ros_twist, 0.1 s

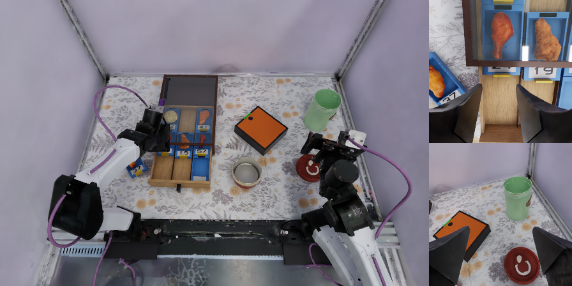R 226 -318 291, 98 -22 -3, -22 -97 -10, 87. L 300 229 110, 58 -1 -82, -2 -100 0, 47. Camera -174 -3 966, 49 3 -87, 1 -100 -2

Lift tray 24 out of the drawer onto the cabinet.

right_twist: {linear: {x: 0.000, y: 0.000, z: 0.000}, angular: {x: 0.00, y: 0.00, z: 0.00}}
right_gripper: {position: 0.087}
left_twist: {linear: {x: -0.004, y: -0.004, z: -0.023}, angular: {x: 0.00, y: 0.00, z: 0.00}}
left_gripper: {position: 0.048}
